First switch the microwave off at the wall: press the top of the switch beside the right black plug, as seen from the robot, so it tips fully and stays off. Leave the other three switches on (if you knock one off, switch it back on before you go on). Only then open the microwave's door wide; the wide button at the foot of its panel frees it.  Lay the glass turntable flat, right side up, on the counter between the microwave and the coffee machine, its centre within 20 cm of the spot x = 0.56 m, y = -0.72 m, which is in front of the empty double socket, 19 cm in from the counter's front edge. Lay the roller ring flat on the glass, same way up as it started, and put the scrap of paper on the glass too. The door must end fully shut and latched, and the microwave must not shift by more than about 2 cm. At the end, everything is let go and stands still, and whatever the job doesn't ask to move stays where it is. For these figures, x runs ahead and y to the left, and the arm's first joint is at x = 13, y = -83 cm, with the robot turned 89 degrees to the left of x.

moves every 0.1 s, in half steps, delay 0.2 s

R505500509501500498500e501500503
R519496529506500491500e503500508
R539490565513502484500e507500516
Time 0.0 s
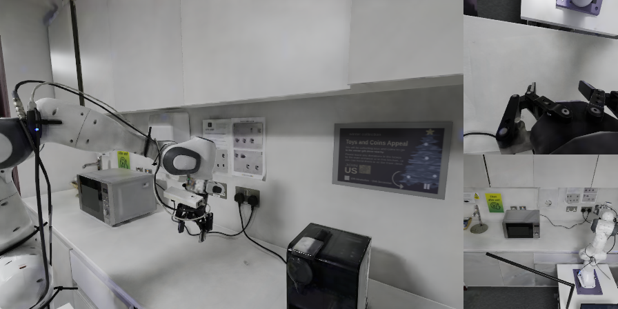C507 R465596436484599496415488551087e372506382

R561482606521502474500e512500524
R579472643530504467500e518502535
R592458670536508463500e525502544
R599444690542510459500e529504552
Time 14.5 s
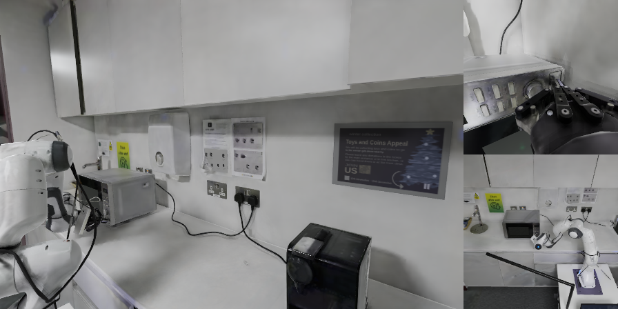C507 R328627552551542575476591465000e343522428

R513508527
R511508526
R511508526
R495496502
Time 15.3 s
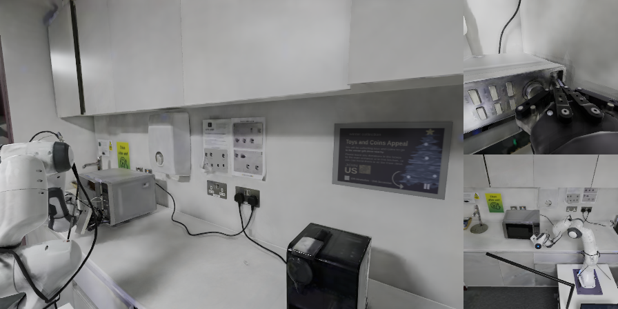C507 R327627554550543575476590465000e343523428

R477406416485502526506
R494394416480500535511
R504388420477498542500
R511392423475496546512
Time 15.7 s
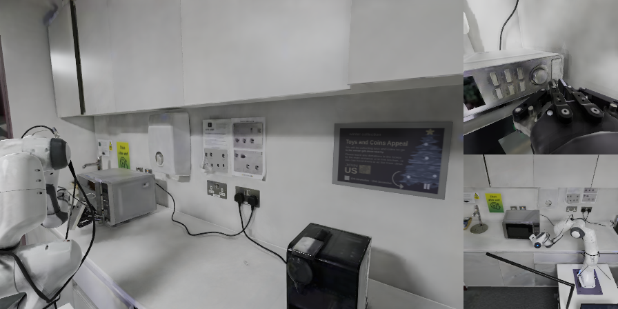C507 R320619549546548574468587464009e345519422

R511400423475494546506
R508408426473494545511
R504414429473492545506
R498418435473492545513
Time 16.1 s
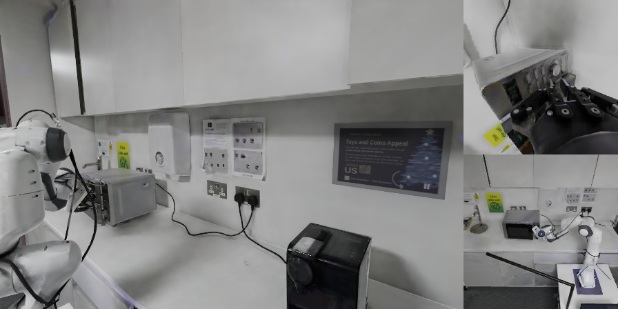C507 R321602544532564570449574456020e355511409

R494420444475490546508
R490424455475490546514
R486430464475488546507
R474436483473486545512
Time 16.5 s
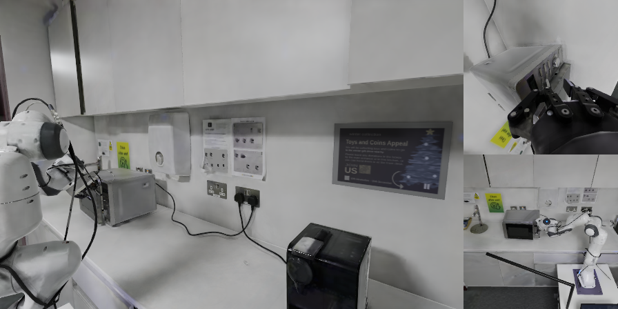C507 R322587541514577562434554448034e362508399

R463436501473484545507
R454446523472482543512
R450460534473480537507
R445474541476480529505
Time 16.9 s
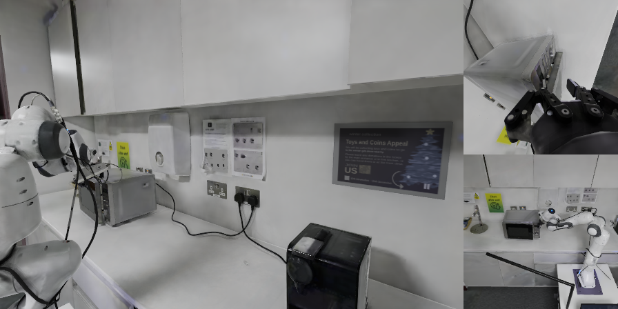C507 R322575542492583555425531441048e365507396

R443486540480482524507
R444492534481484521507
R446496524483484517506
R451496515483486515500
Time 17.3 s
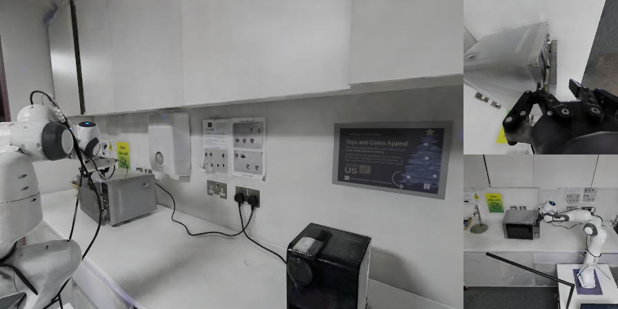C507 R320568549476584548425515436058e363508402

R454496508487486512500
R458496503487486512500
R459498501489486513500
R461498500489488513500
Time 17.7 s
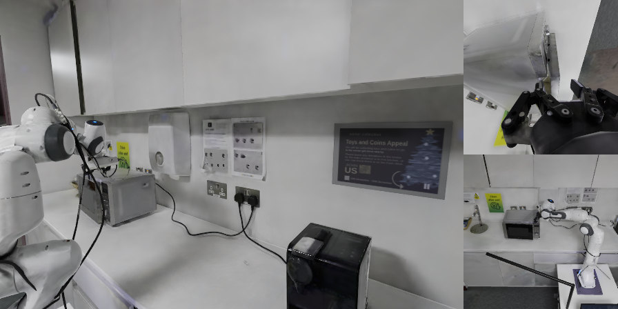C507 R318567554471585544426509434061e360510409

R464498499489488513500
R464500492488488508500
R466502489491488507500
R465504484491488507500
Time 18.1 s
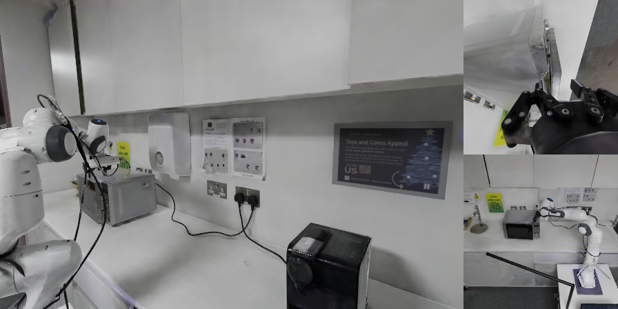C507 R317566557467584542426505433061e359511412

R467506480491490507500
R470506477491490505500
R470506477491490505500
R473504481493492506500
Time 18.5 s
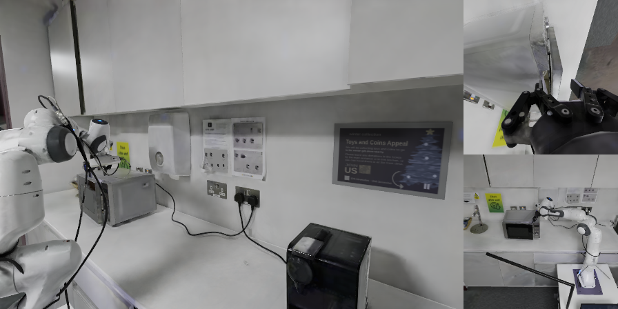C507 R316565558466584541427504432061e358512413

R479504487496494505500
R486502492
R493502497
hold
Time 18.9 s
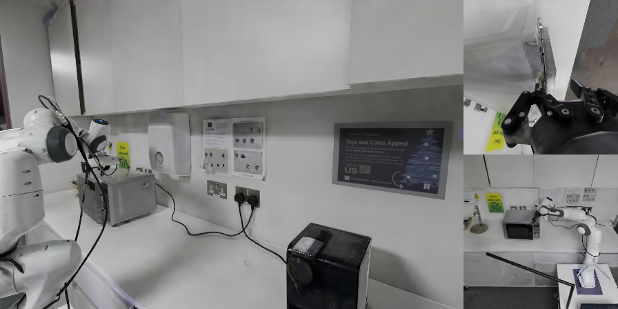C507 R313566555462585537429500429061e358512413

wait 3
R495516507
R490534513
R484550519
R481560527
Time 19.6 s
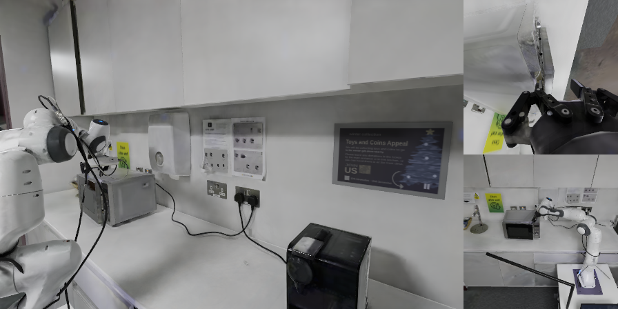C507 R312567555462585537430499429061e357512414

R475558525
R473554519
R460534493508502501500
R450516469509502504500
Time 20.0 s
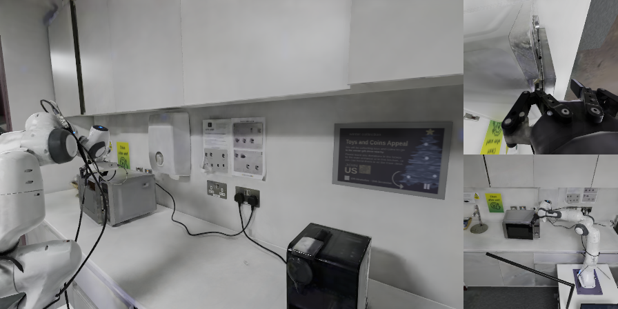C507 R309575557462586535430498429061e355514417

R438504445509504504500
R430500427509504506500
R439496425507506505500
R439496420505506504500
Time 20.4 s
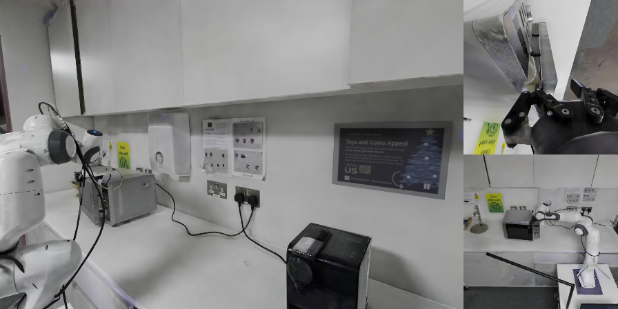C507 R301579556461584537431500428061e354514417

R438498422505508504500
R435498420506508502500
R454498437506508502500
R449498439506506502500
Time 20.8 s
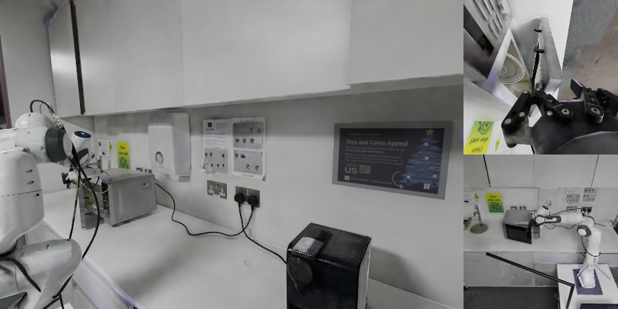C507 R290578548458582538431498428061e354512412

R445500442506506502500
R435500440506508500500
R449500450506508500500
R442500451506506502500
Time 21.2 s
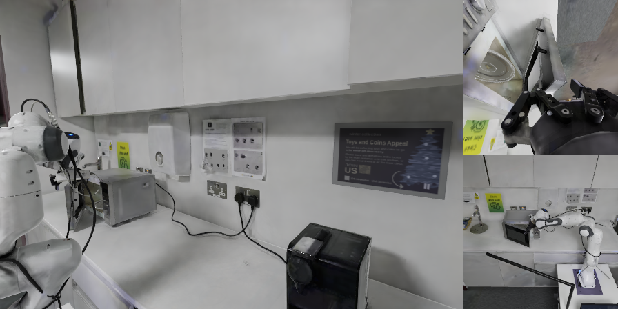C507 R280578542457581540430498428061e353511409

R437500454506506502500
R428498452507506503500
R443498460506506502500
R436500466507506503500
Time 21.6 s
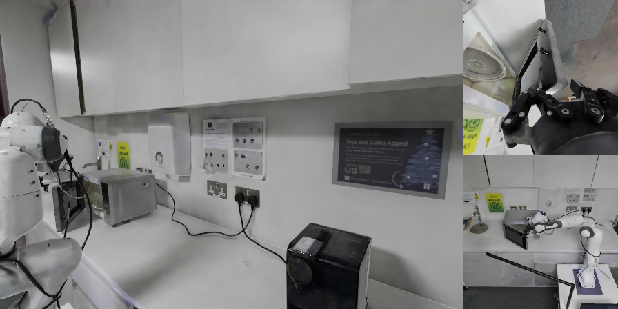C507 R270578537457580541430498429061e352511408

R430502475507506503500
R418504478507508503500
R431504484507506503500
R422502491507506503500
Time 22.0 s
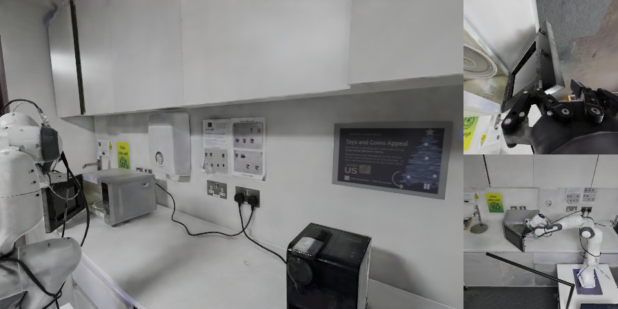C507 R260578532456579543429499429061e350511407

R416498499507506505500
R404496503507506505500
R421496505507506505500
R415496509507506505500
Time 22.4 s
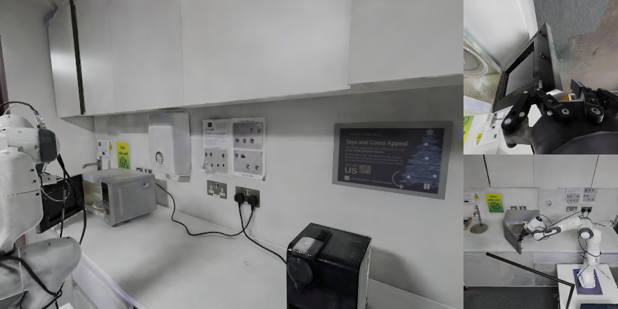C507 R249579530455578544429499430061e346512409

R411496514509506506500
R399494516509504506500
R416494516509504506500
R412494521509504506500
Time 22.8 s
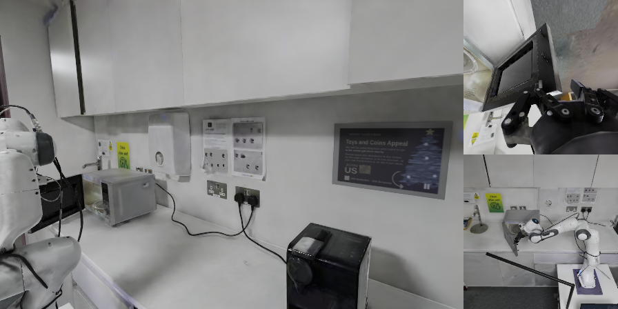C507 R238579530455577546428499431061e341515412

R408494526509504506500
R398494531509506506500
R416494527507504505500
R413494530507504503500
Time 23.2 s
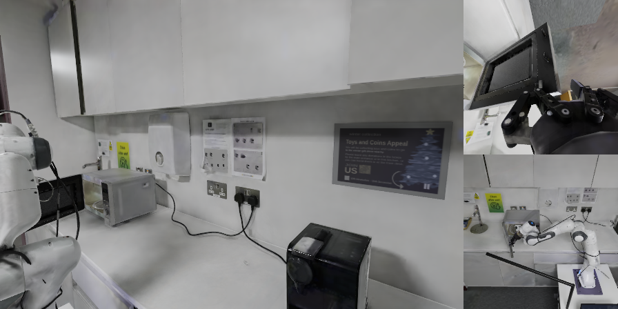C507 R227579532454575547428499431061e335520417

R413494536507504503500
R420494533506506502500
R416494538506506502500
R412494543507506503500
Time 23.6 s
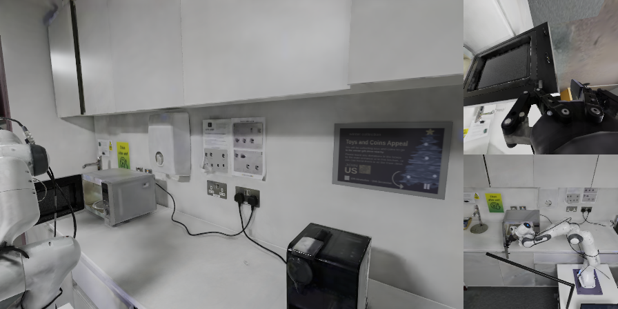C507 R216579536452573549428499431061e328526421

R433494534506504502500
R452494524506504502500
R495478502504504500486
R530460484504504500486
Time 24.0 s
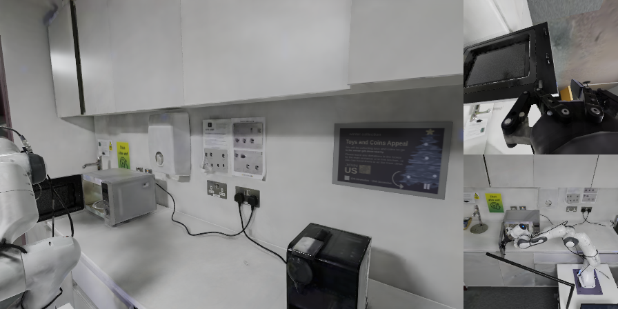C507 R206579540451572550427499431061e321534426

R557446469503504499475
R579438458503504499485
R571456457501504498486
R554474461501502496495
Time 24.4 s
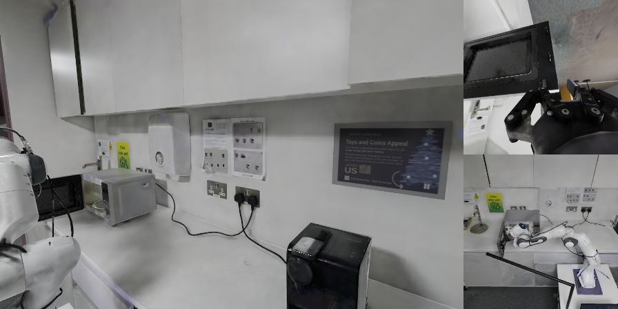C507 R207575541451571551427499432042e322534426

R535494466
R522504472
R515506478
R513502479
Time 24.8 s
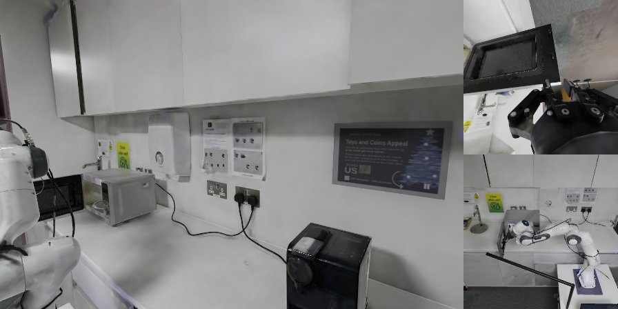C507 R213570539452571551426499432033e326527422

R510500480
R508504484
R506508490
R503510497
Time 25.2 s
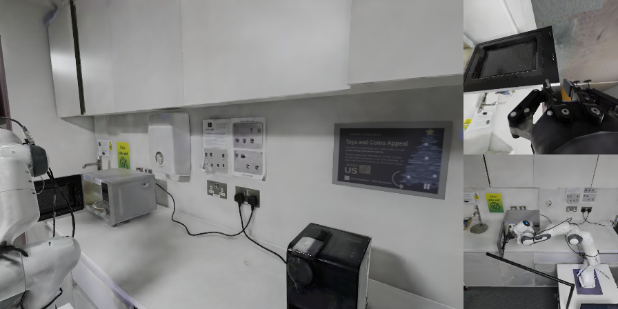C507 R214569537452571552427501432033e328526421

R500508500
R499504504
R496500505
R496498505
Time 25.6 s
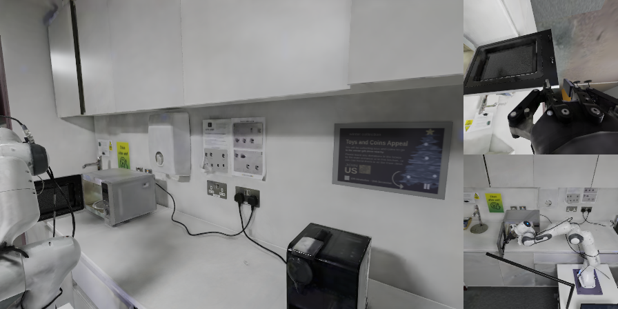C507 R215571535453571552426500432033e329525420

R496498505
R496498505
R496498505
R496498505
R496498505
R496498505
R500504506e496504505
R508518512501500492500e494508509
R520540521503500482500e493512512
R539566532505500470500e492516520
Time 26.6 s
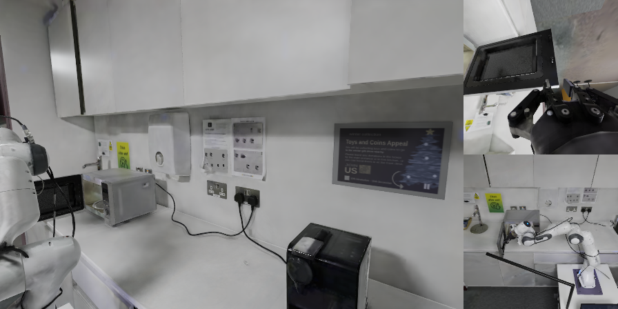C507 R215571535453571552426501432033e329525420

R562592546505502459500e492522527
R582608558507502449500e491526533
R600616569510504442500e491530539
R616616576512504436500e492534542
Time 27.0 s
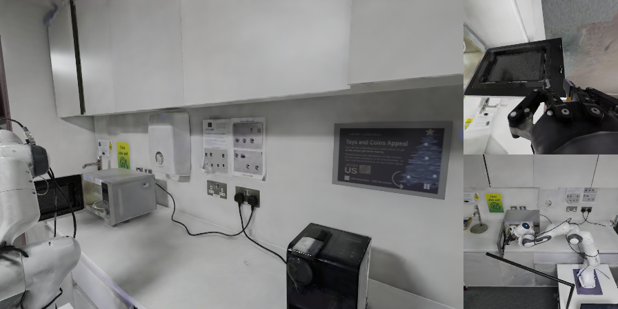C507 R221580539463575555428514432033e328526422

R629612583513506434500e493536545
R638604587514506432500e496538548
R645592590516508431500e498540549
R648578588518508432500e499540547
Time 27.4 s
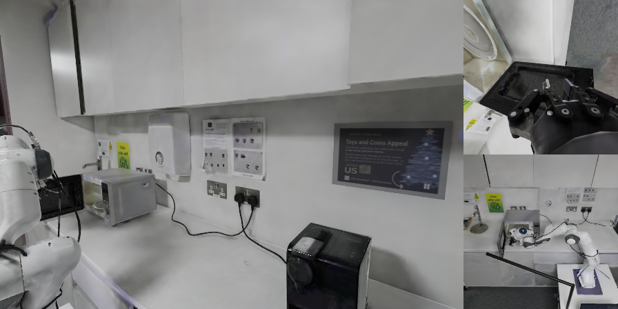C507 R238597550489578562436542436033e327530427

R644562587519508435500e501540546
R636548581520508439500e502540544
R623534574519508445500e504538540
R607522566518508453500e503534536
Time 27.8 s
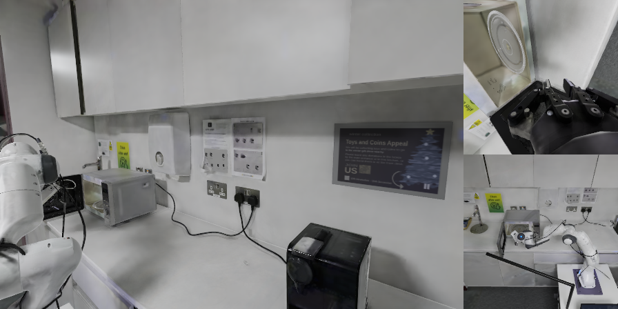C507 R261609563518569570454569444033e327535433

R589512557515506461500e503530531
R567506543512506470500e503524525
R545504528508504480500e502518518
R525502514503504488500e501512513
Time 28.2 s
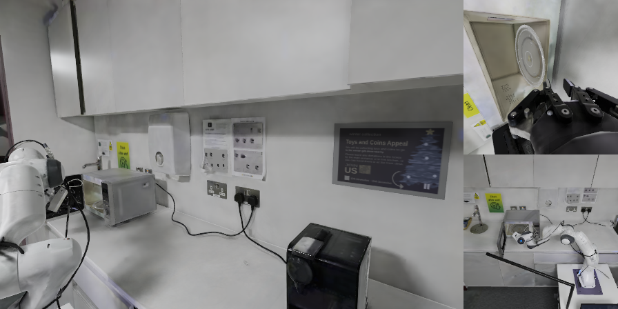C507 R277612573535555576471584453033e328539437

R513502505500504494500
R508502501
R506504500
R506506500
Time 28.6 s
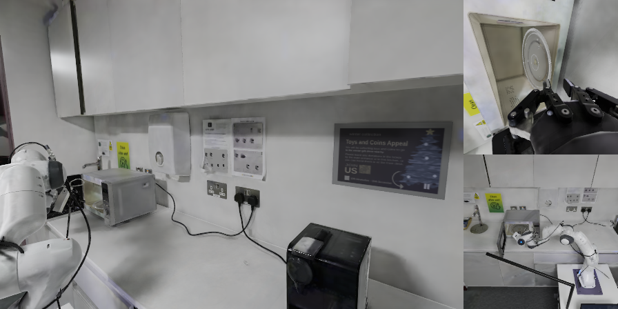C507 R281612575538550578476587456033e328540439

R506506500
R506506502
R504504501
R503502503
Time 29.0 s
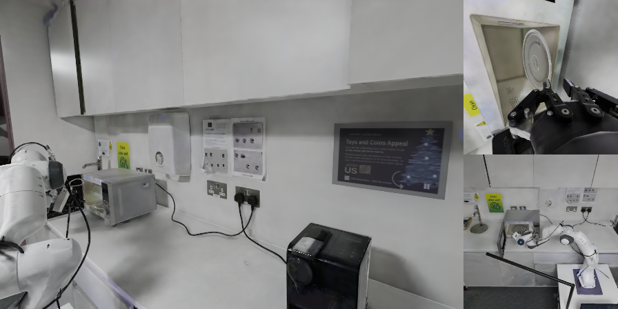C507 R281612575540550577476587456033e328541439

hold
hold
hold
hold
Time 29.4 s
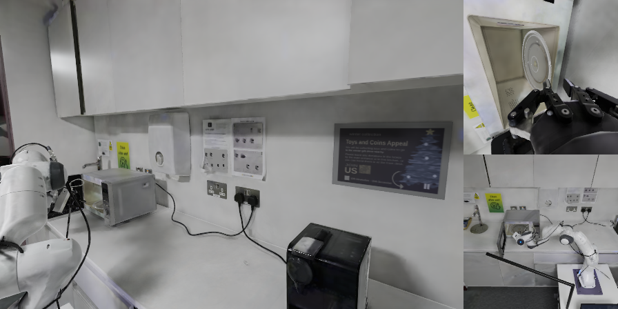C507 R282613576540550577476587456033e328541440

R506510522497502503500
R515520544493504506500
R522530565491506512494
R523540578490508515494
R516542573490506515495
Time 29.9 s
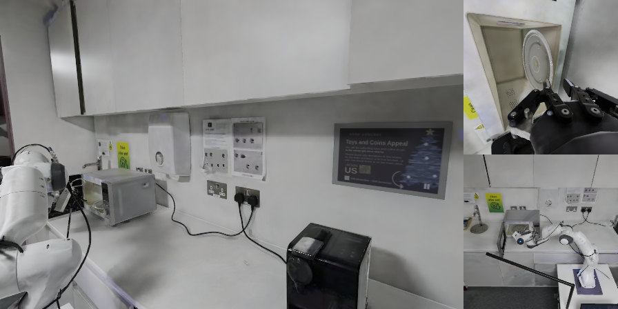C507 R283613578541551576475586456032e328543442

R507540565492502514500
R498536553496500511500
R492532542496498509500
R489526532497496507500
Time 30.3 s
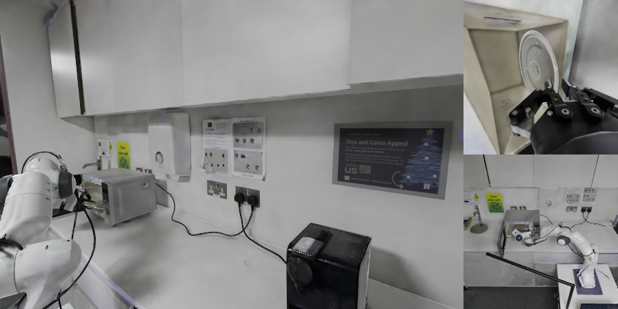C507 R289618588542555572469583454026e329552448

R489522528497496507500
R486514518497494507500
R500500500500500500500
hold
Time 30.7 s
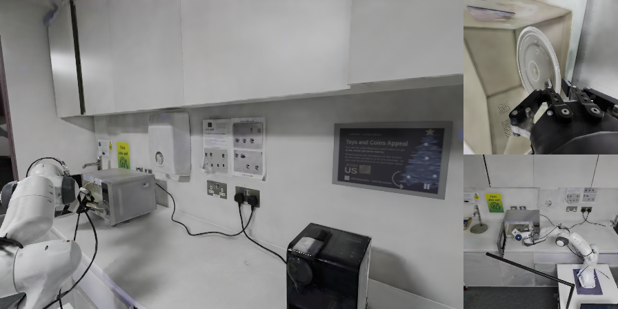C507 R290621592542555572468583455026e329557451

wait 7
R496500500
R490500503499498504500
R486500503498496506500
R483500506497494507500
R483502504498494506500
R483502504498494506500
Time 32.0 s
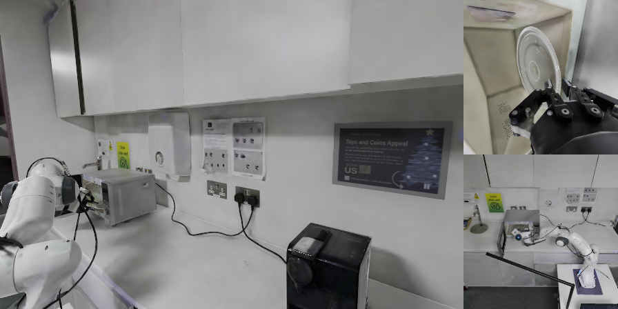C507 R290621592542556572467583454026e329557451

R485506505499496504500
R485508505499496504500
R487510506499496504500
R489510506499496504500
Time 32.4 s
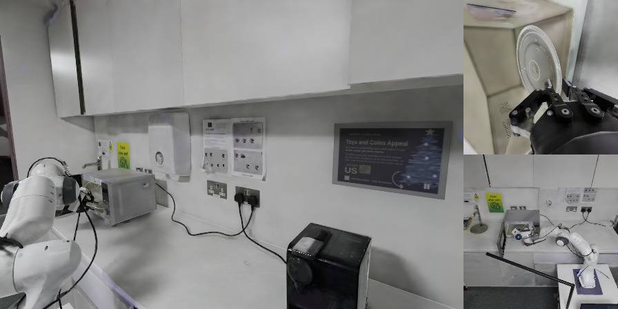C507 R290621593541556572467583454026e330557451

R489510506499496504500
R489508506499496504500
R490508505499496504500
R490508505499496504500
R490508505497496503500
R491508505
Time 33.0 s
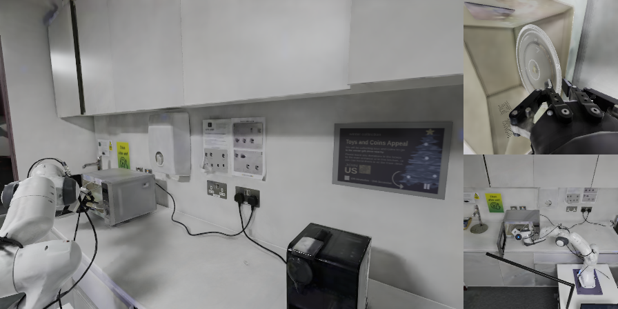C507 R289621593541556572467583454026e330558451

R493508502
R496506500
R500504500
R500504500
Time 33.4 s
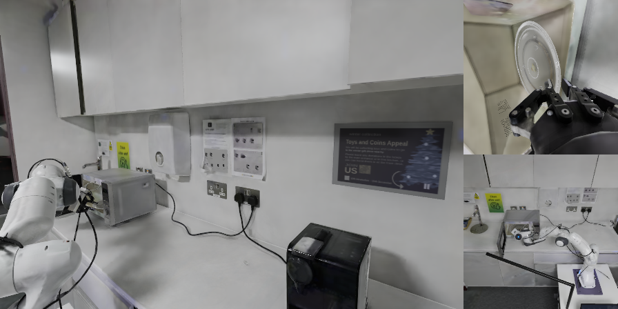C507 R288621593539557572467582453026e330559452

hold
hold
hold
hold
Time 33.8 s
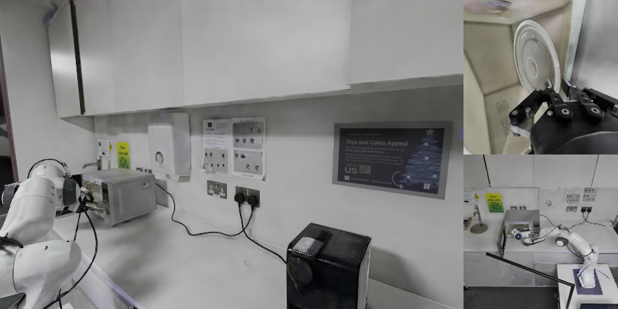C507 R288622593539558572467581453026e330559452

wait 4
R502502501500500500493
R503500499500500500493
R502500501500500500475
R506496502503500499481
R506496502503500499484
R507494503503500499493
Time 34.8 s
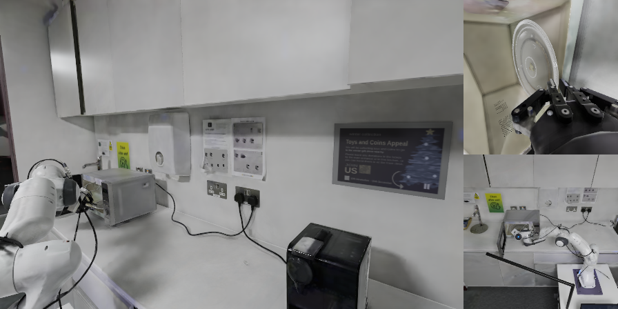C507 R287622593539558571466581452011e330559452

R506494502503500499493
R506494502503500499493
R506494502
R506494502
R506494502
R506494502
R504490500
R501486496
R501480496
R500474496
R500468494
R500462494
R500462494
R500462494
R500462494
R500462494
R500466494
R500476494
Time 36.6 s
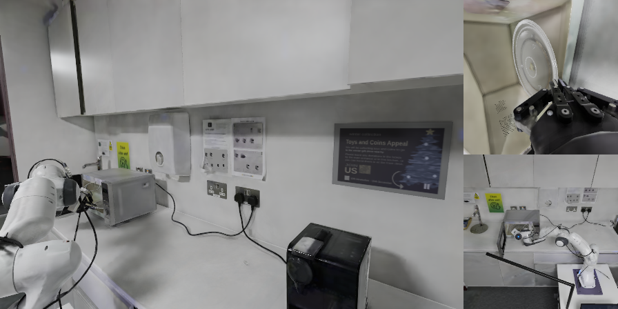C507 R288621593538558572466581452007e330559452

R497490490
R494502489
R493508491
R492508493
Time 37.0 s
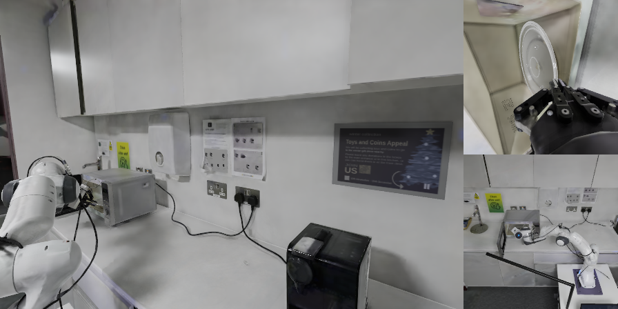C507 R288617593539557572466582454006e330556451

R492508493
R493508495
R495506496
R497506497
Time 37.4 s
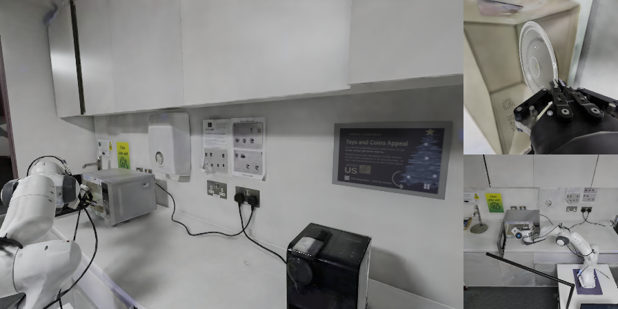C507 R288617593539557573467582453006e330556451

R499506497
R501506498
R503506499
R502504501
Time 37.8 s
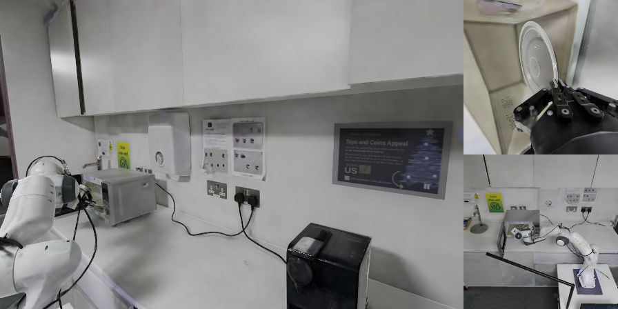C507 R287617592539557572467582453006e330556450

R502504501
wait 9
R492502493
R485502483
R477502476
R472504467
R475502471
R478502470
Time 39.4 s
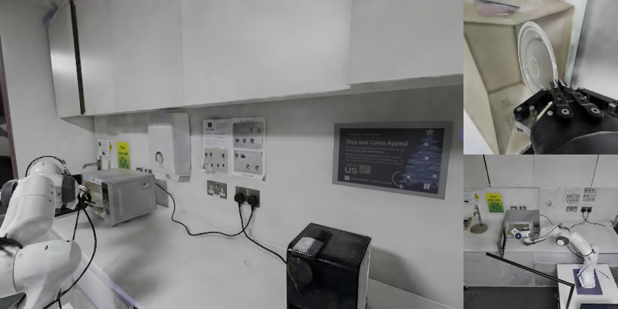C507 R287618591539558572467582453006e330556450

R480502469
R482502469
R484502470
R489500474
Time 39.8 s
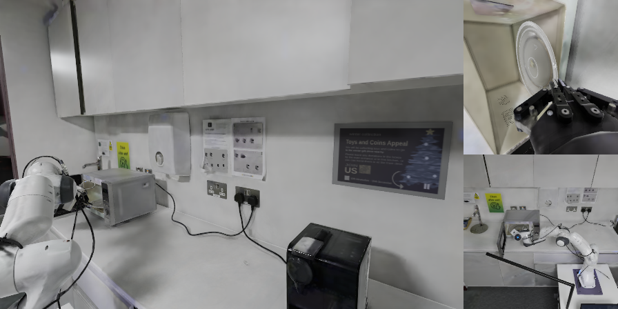C507 R284619589539558572467581452006e328556449

R493498480
R496500483502500501514
R498504484502500501510
R497508486502500501526
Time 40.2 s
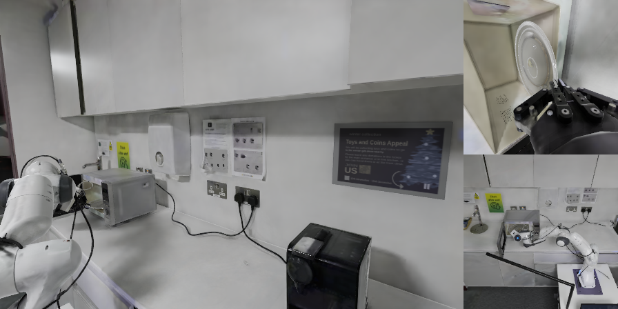C507 R282619587539558571467581452006e328555449

R498506488503500499517
R501500492504500500515
R500498494504500500507
R500496494
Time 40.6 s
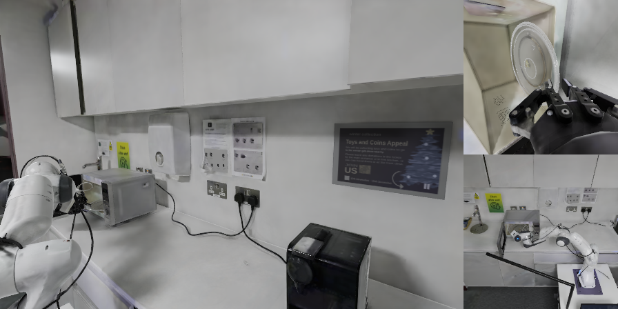C507 R282621586539559571467581451030e328555449

R500494496
R500492496
R500492496
R500492496
